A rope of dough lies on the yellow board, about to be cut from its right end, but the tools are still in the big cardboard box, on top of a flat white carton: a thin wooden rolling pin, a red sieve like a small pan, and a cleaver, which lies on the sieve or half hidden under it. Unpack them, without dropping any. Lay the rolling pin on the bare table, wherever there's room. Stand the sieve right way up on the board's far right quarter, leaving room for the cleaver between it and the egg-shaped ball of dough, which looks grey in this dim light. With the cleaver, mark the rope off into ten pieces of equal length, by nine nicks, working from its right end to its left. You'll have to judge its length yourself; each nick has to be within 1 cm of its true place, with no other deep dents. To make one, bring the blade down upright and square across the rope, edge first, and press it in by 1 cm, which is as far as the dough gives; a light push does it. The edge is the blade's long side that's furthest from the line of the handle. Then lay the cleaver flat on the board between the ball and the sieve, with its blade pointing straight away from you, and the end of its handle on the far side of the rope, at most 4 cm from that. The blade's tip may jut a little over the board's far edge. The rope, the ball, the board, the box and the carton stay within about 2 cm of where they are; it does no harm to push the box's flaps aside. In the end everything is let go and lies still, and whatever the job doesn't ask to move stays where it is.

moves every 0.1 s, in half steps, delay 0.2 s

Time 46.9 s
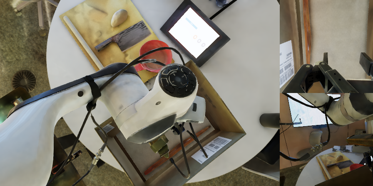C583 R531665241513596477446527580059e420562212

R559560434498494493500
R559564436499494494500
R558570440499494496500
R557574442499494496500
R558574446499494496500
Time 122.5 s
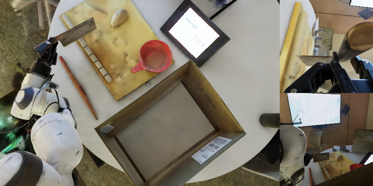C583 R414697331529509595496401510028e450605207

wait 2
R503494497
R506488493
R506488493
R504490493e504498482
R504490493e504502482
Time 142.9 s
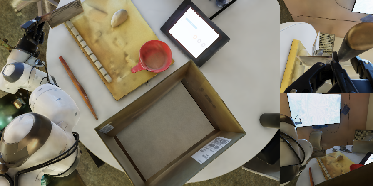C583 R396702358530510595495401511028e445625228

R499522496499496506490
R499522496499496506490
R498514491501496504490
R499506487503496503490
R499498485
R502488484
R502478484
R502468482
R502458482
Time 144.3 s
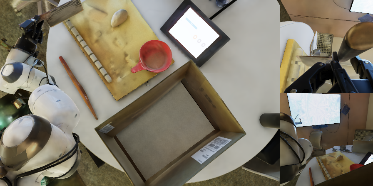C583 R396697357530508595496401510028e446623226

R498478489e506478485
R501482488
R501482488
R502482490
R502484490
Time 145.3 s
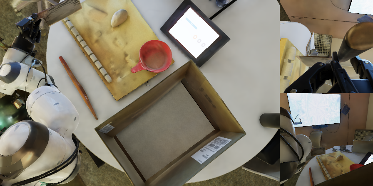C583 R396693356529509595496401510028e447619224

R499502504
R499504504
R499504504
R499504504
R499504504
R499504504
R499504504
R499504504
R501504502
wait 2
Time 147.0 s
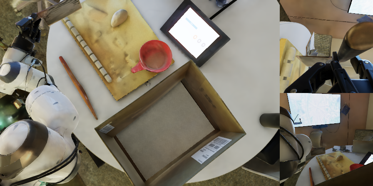C583 R396694356529509595496401510028e447619224

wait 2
R508472492497494497490
R518446486493488494490
R527436482488476489490
R536434478485466484490
R539446474480460481490e480342456
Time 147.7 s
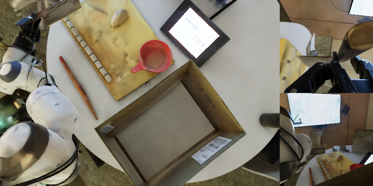C583 R397691357525511596495401512028e447615221

R537458474478454478490e464340471
R531464481478452478490
R529464489478450478490
R530466493478450478490
R535470492478452480490e467428498
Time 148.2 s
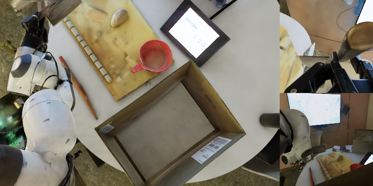C583 R404685354500522598479405522028e446599214

R539474491476454480490e482458498
R541478491476454482490
R544478490474460479490
R547480491476464480490e542586477
R548484489477474478490
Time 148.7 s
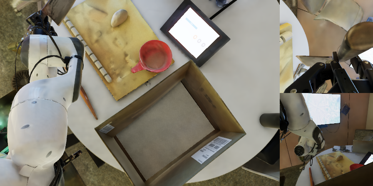C583 R408681352473539588457413525028e444592213

R546486486477482478490e537590490
R546486480479494474490
R545486474481500469490
R543486465477504459490
R541480456473506448490e363302541
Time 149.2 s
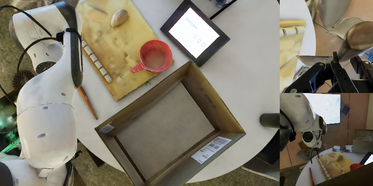C583 R414679348470556577441425531028e444594214

R541474448468510443490
R546462447469512439490
R558448448473514434490
R564438448477516435490e268338533
R561436445480518438490
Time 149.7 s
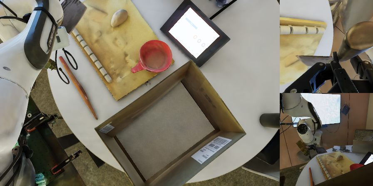C583 R417681342487575565424451542028e425574222

R555438441481516442490
R552442438481514444490e337434504
R552448436480514446490
R559468442483516451490
R566488448486518457490
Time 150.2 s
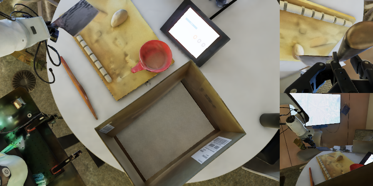C583 R423674335520582553415487552028e395558230

R581516464492520465490
R594536477497522468490
R602554494502524476490
R600568503506524483490
R596570513509522488490e522560569
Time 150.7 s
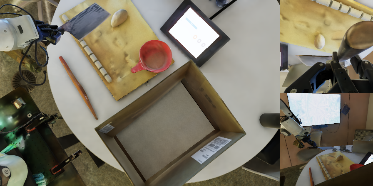C583 R432675331542578547420507559028e388559235

R597568517511522488490e519562568
R593562522513520489490
R590558530515520487490
R574540526513516489490e493556556
R576542525511516488490
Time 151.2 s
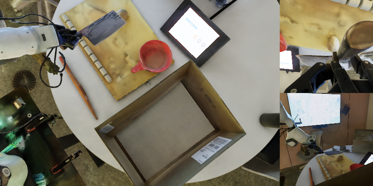C583 R446690334549574546427506568028e391569246

R578544527513516489490
R587550531515518487490e491582564
R578540525513514487490e487570554
R575550522512514486490
R572556526511512488490
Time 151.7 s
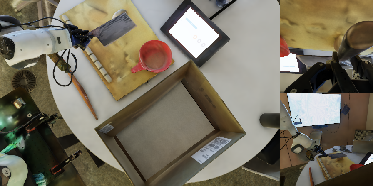C583 R456699339554570546433503575028e390579255

R575558528513512489490
R580568527513512489490
R577572523512510486490
R569568521509508488490
R555548517507506487490
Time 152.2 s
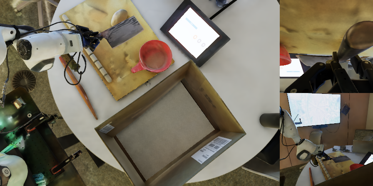C583 R464712342558567546439500579028e389593263

R546540515507504489490
R540530514507502489490
R539526509504502491490e488556516
R538522505504500491490e484550515
R534520502502500490490
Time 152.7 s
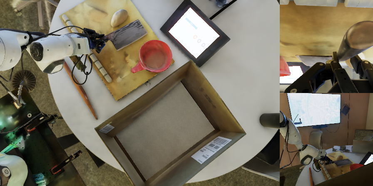C583 R467722345560566546440499580028e389605267

R531520499502500492490
R529520499501500494490
R531516499
R533514500e494534507
R533510498e490530506
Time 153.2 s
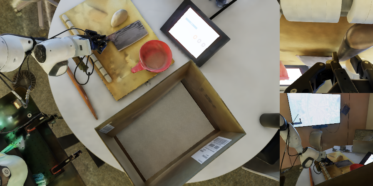C583 R468726346561564546440499580028e386610269

R532506495
R528502494
R526500494
R526500494
R524500493
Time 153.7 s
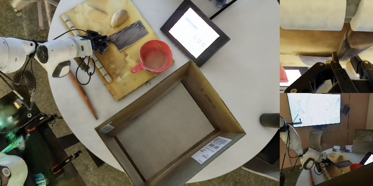C583 R469728346562563547440499580028e385613270

R517500496
R509500498
hold
hold
hold
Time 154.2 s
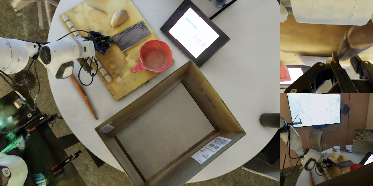C583 R472728346563563546440500580028e385614270

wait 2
R498500500500502500533
R498500500500502500533
R498500500500502500533
R497504495500502500524
R496508491498502501514
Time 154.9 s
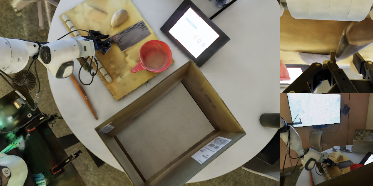C583 R473727347563562547440500580046e385614270

R496508491498502501505
R496508491
R496508491
R498506491
R499504494
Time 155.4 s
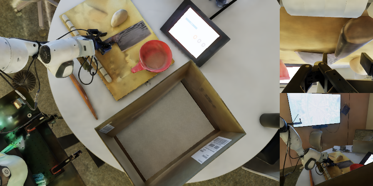C583 R472727346563562547441500580060e385614270

R501502496
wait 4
R486480490
R472460479
R456440469498498501500
R443422462497500505500
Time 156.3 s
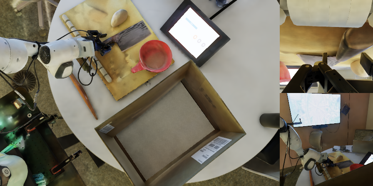C583 R471727345563563546441500581060e384612269

R431410455493500513500
R422402448489500518500
R412398440483498527500e454330435
R405394434480498532500e450324418
R397390430479498536500
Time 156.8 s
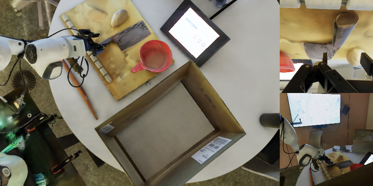C583 R462715340560568543441500581060e378596265

R392392427479498538500
R392394427479498538500
R394396427479498538500
R418426445485498527500
R445456462493496519500
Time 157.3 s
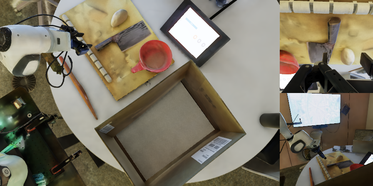C583 R447696330544584532442500581060e367572252

R473484475498498510500
R496496483
R502496492
R500494500
R499492504
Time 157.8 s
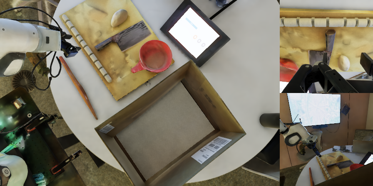C583 R440691325537588529442498581060e362563243

R499492504
R500492502
R500494502
hold
hold
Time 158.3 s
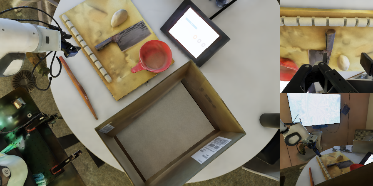C583 R440690325537588530441497581060e363563242

hold
hold
hold
hold
hold
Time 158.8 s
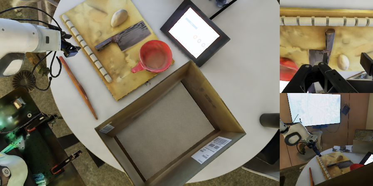C583 R440690325537588530441497581060e363563242

hold
hold
hold
hold
hold
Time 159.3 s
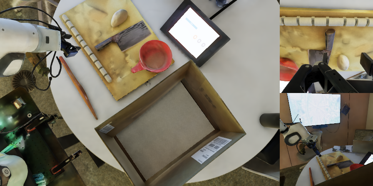C583 R440690325537588530441497581060e363563242

hold
hold
hold
hold
hold
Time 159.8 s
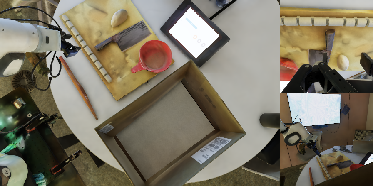C583 R440690325537588530441497581060e363563242

done
